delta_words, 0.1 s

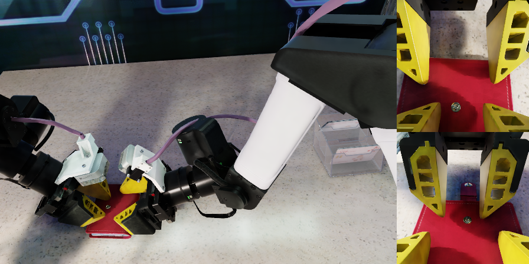R -146 467 348, -93 37 -3, -3 0 100, 60. L -186 465 347, 68 73 -2, -1 -2 -100, 39. Camera 495, -2 66 75, 100 4 0

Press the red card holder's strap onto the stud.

R right 1 down 9 near 1 tipnear 1 cw 1 tipright 2 open 1 L up 8 tipright 2 open 1
